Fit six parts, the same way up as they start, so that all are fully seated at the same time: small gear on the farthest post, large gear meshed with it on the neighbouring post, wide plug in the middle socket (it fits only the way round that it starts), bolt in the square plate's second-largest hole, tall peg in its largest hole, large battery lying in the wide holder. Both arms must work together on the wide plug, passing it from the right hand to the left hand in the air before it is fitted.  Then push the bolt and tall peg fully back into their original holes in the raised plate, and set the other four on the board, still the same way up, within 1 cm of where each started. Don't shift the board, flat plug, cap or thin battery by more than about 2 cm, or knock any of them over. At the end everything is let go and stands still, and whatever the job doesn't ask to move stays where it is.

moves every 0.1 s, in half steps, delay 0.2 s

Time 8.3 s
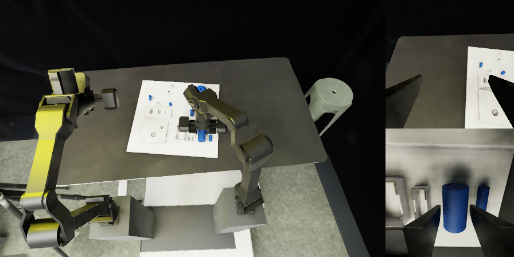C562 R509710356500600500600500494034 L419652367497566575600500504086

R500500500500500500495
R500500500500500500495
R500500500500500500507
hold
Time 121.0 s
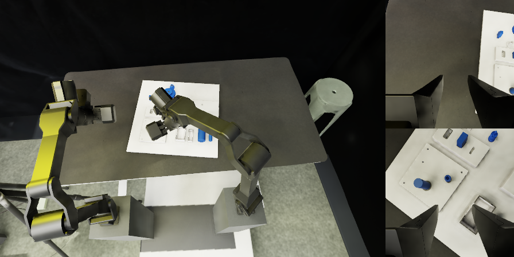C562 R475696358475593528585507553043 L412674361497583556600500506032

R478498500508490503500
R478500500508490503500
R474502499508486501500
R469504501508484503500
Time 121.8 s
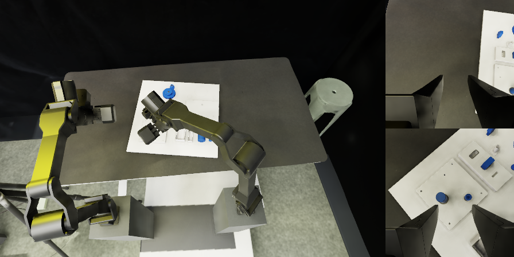C562 R464696358464588532571503570043 L412674361497583556600500506032

R471508501508486503500
R473506501508486503500
R478506500508488503500
R486512500504492501500
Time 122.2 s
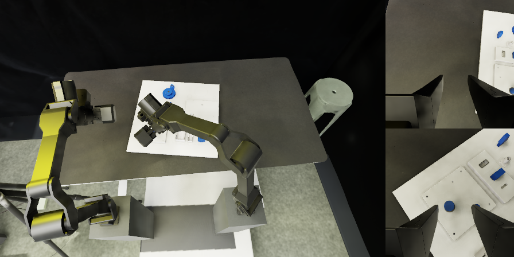C562 R459698359461586533566501575043 L412674361497583556600500506032

R494516501
R496518499
R498516500
R498516500502498500500
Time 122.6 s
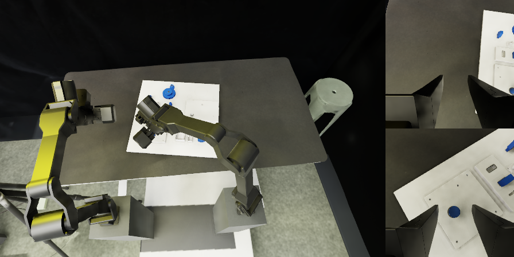C562 R457700359458585533563500578043 L412674361497583556600500506032

R498512500
R498510500
R498508500
R500508500
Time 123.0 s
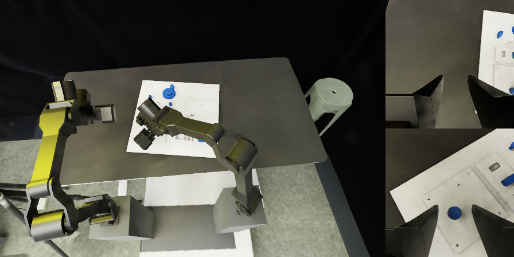C562 R456703359458584534562500578043 L412674361497583556600500506032

R500510500
R500510500
R500510500
R500510500
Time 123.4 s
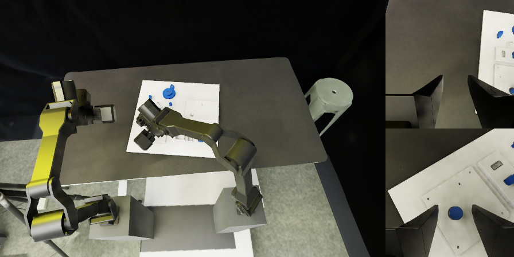C562 R456705359458584534562500578043 L412674361497583556600500506032

R500510500
R500510500
R500510500
R500510500
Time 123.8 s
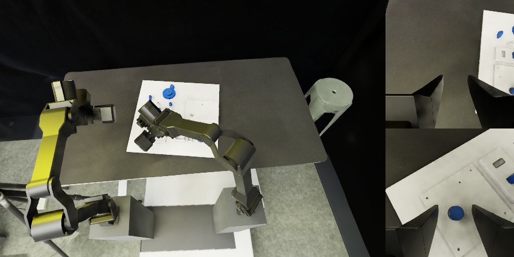C562 R456707359458584534562500578043 L412674361497583556600500506032

R500508500
R500506500
hold
hold
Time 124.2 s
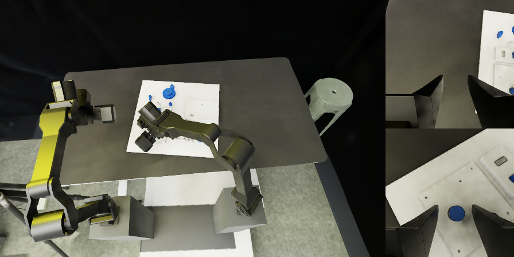C562 R456708359458584534562500578043 L412674361497583556600500506032

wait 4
R500498500500500500495
R500498500500500500495
R500500500500500500493
R500500500500500500493
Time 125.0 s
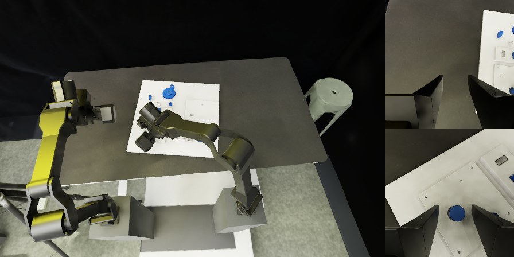C562 R456708359458584533562500578034 L412674361497583556600500506032

R500500500500500500493
R500500500500500500493
R500500500500500500493
R500500500500500500493
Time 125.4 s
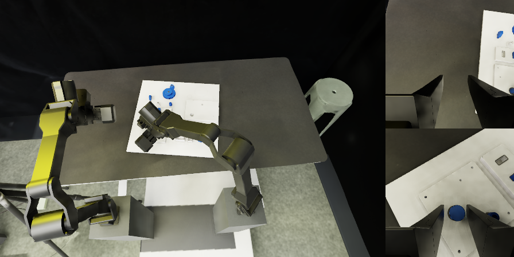C562 R456708359458584533562500578025 L412674361497583556600500506032

R500500500500500500493
R500500500500500500493
R500500500500500500494
R500500500500500500495
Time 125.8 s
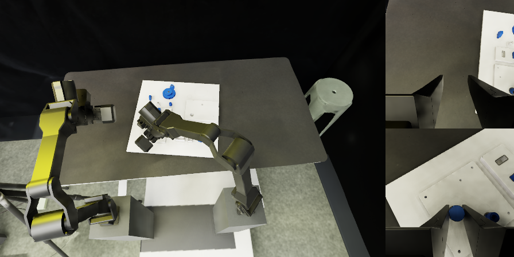C562 R456708359458584533562500578015 L412674361497583556600500506032

R500500500500500500495
R500500500500500500506
hold
hold
